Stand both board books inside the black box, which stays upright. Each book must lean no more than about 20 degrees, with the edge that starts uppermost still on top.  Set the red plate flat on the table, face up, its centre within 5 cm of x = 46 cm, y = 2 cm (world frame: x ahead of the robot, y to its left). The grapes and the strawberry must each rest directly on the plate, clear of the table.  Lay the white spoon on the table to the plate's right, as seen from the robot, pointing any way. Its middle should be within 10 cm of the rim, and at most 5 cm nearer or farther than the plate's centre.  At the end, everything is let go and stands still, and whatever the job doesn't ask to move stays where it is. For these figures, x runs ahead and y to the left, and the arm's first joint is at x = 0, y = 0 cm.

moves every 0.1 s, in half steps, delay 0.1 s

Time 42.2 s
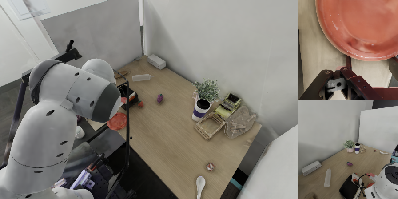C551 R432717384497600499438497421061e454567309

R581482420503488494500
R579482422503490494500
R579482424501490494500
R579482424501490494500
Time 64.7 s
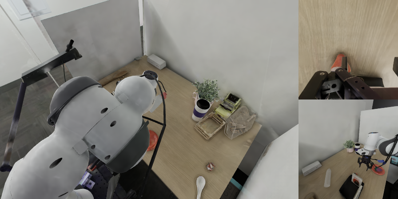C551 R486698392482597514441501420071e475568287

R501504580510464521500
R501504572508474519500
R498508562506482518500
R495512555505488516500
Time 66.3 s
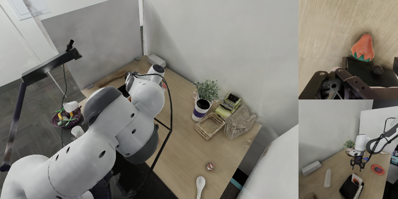C551 R485700407471595514460501408071e481583295

R497502508501500506500
R497500506
R496498504
R498496502
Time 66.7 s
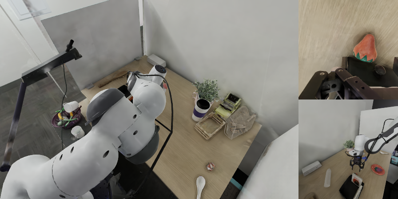C551 R485701408469594514460500408071e482585296

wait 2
R500500496
R500500496
R500500496
R500500496
R500500496
R500500496
R494516499500502500500
R488532501500504500500
R482552504
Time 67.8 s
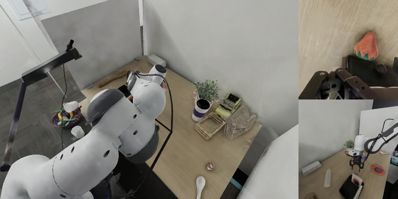C551 R485702408468594513460500408071e482586296

R477566508500506500500
R477574516502508498500
R480574520504508498500
R490554519504506498500
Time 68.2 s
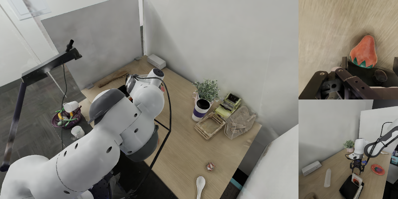C551 R481710408467594512460498408071e482589298

R500534518504506498500
R510516517504506496488
R514508517504506496488
R514508517504506496482
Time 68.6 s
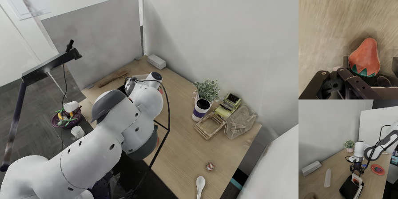C551 R479714408467593512459497409058e482591300

R509510515504506496491
R507510513504504496460
R505510508502502496460
R502508504500500498460
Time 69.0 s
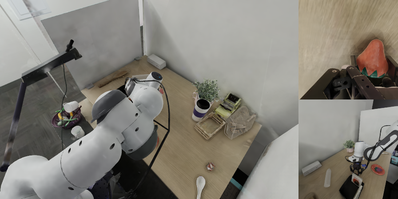C551 R480714410468594514457500410041e481592300

R502508502500500498460
R502508500500500500460
R500508498500500500460
R504484496
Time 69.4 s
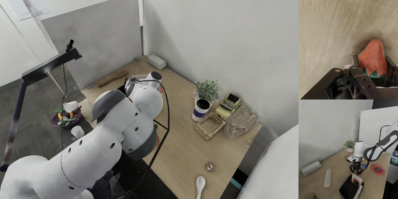C551 R481714410469594515457500410041e481591300

R507462493
R511436491
R515410489
R509414485
R502430480
R492450475494498503490
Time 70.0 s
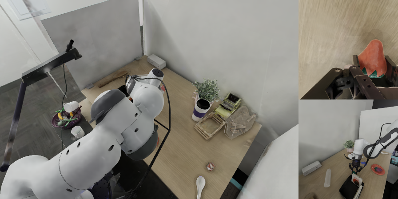C551 R484707413471594517456503410041e481590299

R483464471494498505490
R481470472494498505490
R481470472494498505490
R486470475494498505490
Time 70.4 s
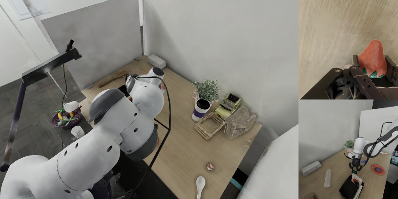C551 R483706411470594516457502410041e481588298

R492476481
R497484488
R500494496
hold
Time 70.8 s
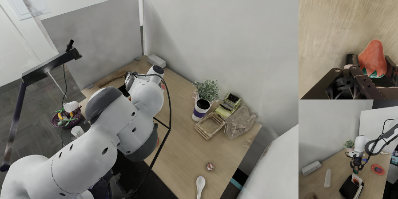C551 R483702409469594514457499410041e481584297

R500506504
R501506506
R503506506
R503504506
R503504506
R503504506
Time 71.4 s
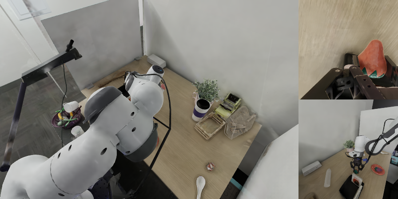C551 R482702408469594514457499410041e481584296

R503504506
R503504506
R508504481
R516502456502504500490
R522500430
R524494409502506500490
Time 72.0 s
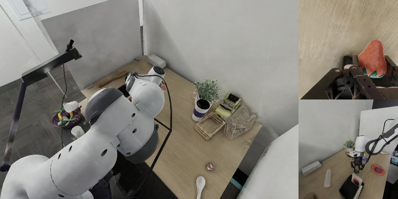C551 R484703405468594514457499410041e482583294

R521486400502506498490
R517478396502506496490
R512474394502506496490
R510474395501506494490
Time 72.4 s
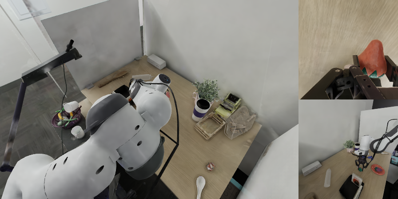C551 R489704391467593515454498411041e485579284

R510476395501506494490
R510478395499506494490
R510478395499506494490
R513478396501506494490
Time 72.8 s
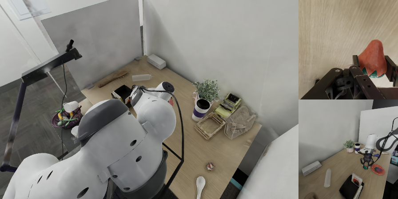C551 R493703377468593516451498413041e485573274

R513478398501508494490
R513480400501508494490
R513482400501508494490
R513482402501508494490
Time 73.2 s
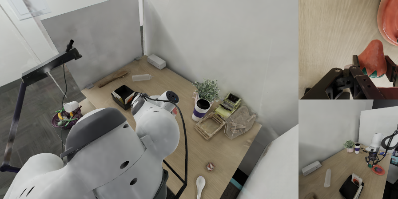C551 R496703362468593518448498415041e484568265

R515484402501508494490
R515488402501506492490
R516494406501504492490
R512500415501504492490
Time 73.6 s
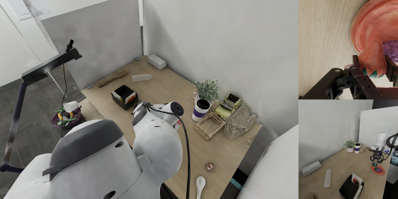C551 R500703347469593519444498417041e482565256

R508498437501502494490
R503510462499502492490
R500520482499502492490
R499526494499500492490
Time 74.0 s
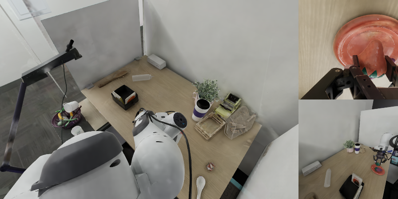C551 R501706339469593520443498418041e482564252

R500528500499500492490
R502524504501500492490
R503522506501498492490
R503520508501498494490
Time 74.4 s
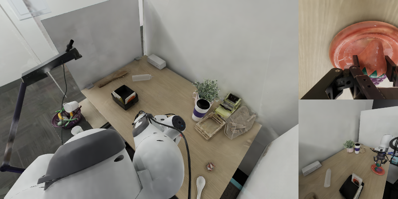C551 R501709338469593519442498419041e482565253

R503522508501498494490
R505522510501498494490
R507522511501498492490
R507518511501498492490
